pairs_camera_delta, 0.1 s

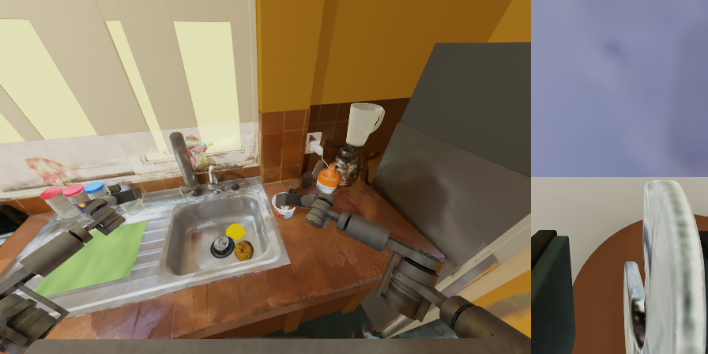R 89 113 812, -34 15 93, 93 16 32, 25. L -616 83 792, -39 -2 92, 88 -29 37, 71. Base. Camera 809, 0 -80 -60

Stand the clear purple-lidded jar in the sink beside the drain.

R: position x=+0 y=+0 z=+0 grip=+1 | L: position x=+0 y=+0 z=+0 rotation rx=-0.1 ry=+0.1 rz=+0.0 grip=-17
